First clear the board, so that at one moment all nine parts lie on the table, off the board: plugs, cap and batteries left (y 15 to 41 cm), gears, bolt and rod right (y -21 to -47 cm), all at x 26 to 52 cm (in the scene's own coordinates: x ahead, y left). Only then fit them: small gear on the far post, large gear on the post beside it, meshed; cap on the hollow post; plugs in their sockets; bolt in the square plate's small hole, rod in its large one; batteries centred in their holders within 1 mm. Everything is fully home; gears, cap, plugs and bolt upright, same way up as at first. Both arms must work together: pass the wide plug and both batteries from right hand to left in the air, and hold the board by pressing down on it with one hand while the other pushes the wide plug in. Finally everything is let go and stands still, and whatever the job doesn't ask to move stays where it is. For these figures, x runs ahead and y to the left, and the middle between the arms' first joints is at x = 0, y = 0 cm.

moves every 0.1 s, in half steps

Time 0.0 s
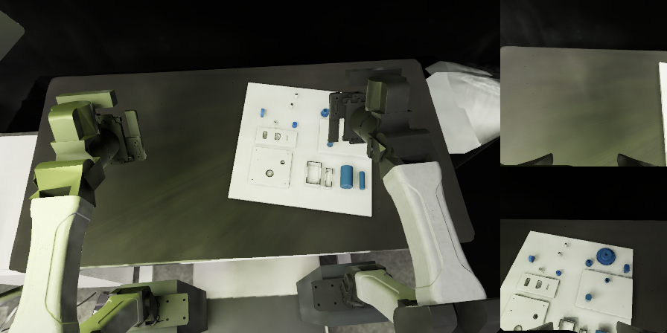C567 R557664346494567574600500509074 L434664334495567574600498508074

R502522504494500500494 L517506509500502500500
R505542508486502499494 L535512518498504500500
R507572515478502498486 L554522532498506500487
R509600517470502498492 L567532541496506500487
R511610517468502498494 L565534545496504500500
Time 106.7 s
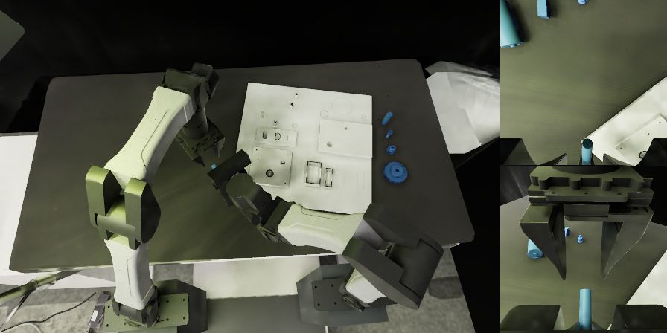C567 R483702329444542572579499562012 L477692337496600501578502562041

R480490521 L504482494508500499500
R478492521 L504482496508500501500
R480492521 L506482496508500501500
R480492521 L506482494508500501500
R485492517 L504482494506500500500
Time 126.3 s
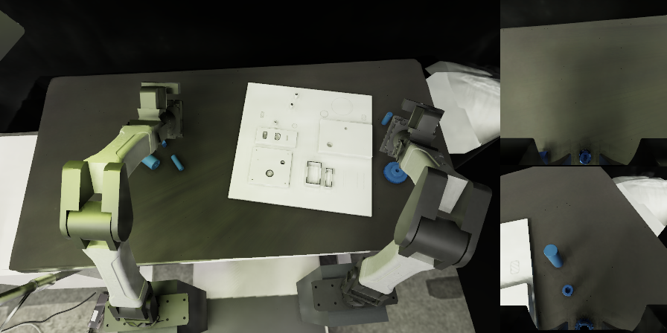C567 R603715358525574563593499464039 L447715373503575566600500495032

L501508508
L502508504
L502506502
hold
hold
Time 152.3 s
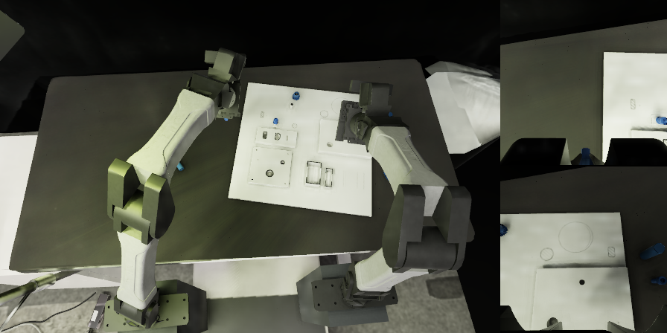C567 R572703359509581558599500485053 L488693372502583555600503491007

R565468456516520495500 L582514480491500507493
R563470456516520495500 L580516476491502507494
R566474453516520495500 L574520473489502509493
R566476451514520495500 L570522473489502509493
R566476453514518495500 L564522474489500509493
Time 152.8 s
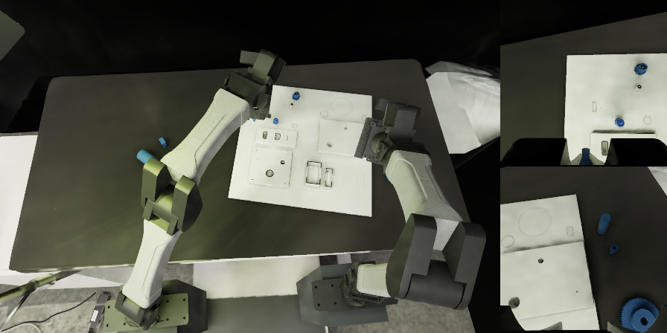C567 R582704347517581557596500472053 L505694371504583555599505487007

R564478452515516493500 L542532475489498509493
R562480452515514493500 L524540474489498509493
R555480456513512493500 L510544475489498509493
R540478475513506493500 L501536482491496507493
R535484488513502493500 L499542486494496506493
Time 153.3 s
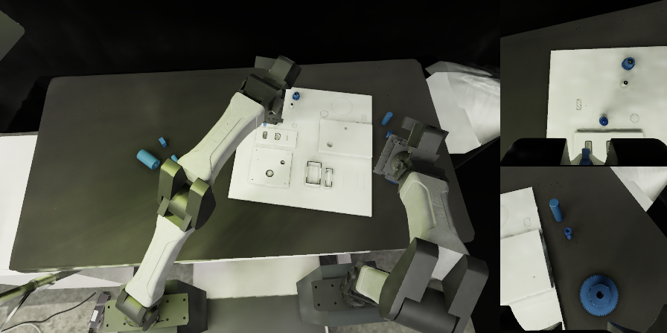C567 R594705334526580554591499458053 L512698370503585553599506486007

R533490492510502495500 L501544486496498506493
R535494492510502495500 L501548486496498506493
R532490498511502493500 L505534488
R521490510513498493500 L508520495
R517490519513496493500 L508516497
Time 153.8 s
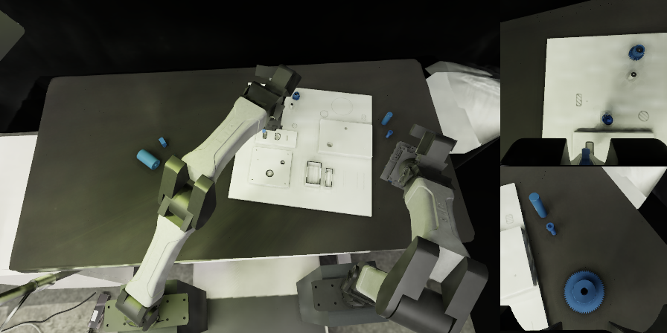C567 R599707331527580554589499455053 L512706369500586551599508486007

R514494523513496493500 L507518492
R514498525511496493500 L505516492
R514502523509498493500 L505514492
R513500521508498495500 L505512492
R513494519509498493500 L505506492
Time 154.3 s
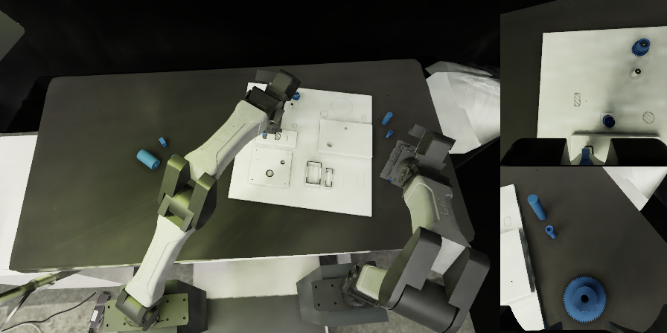C567 R600709333527579555590500456053 L512710369500586550599508486007

R511490515509498493500 L505498492
R509488513509498493500 L505492492
R507488511508498495500 L505494492
R507488511506498494500 L503492490
R507488511506498494500 L503494490
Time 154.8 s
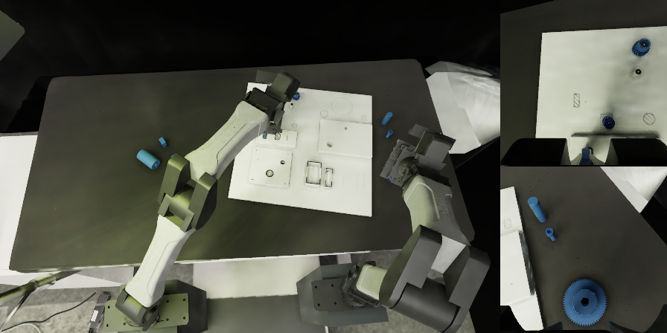C567 R600709334527579555590500456053 L512710369500586551599508486007

R507488509506498494500 L503494490
R506490506504498496500 L502488494
R504492504 L502488494
R502492502 L500488496
R502494500 L498488498
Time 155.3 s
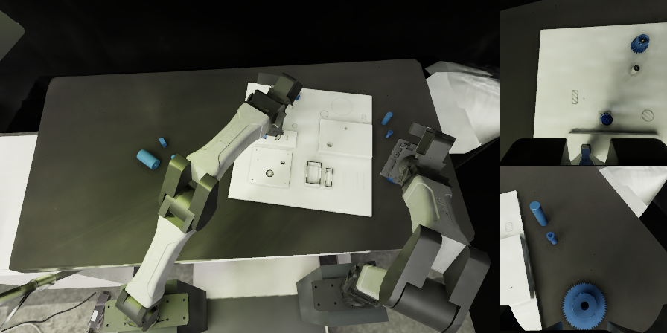C567 R601709335528577557590499457053 L513711368499586551599509487007

R502494500 L498490500
R502494500 L498496500
R500494502
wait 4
R503506512 L498506500
R506512523 L498510500
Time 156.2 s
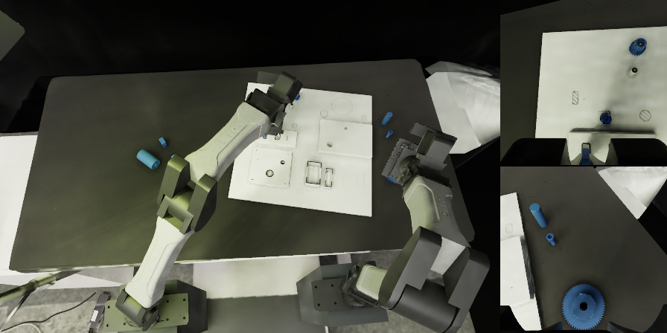C567 R601708335529577557590499457053 L513709368500586552599508487007

R508516527 L498512500
R510520529 L498514500
R508516527 L500512502498500500493
R508514527 L502508504
R508510525 L504506506
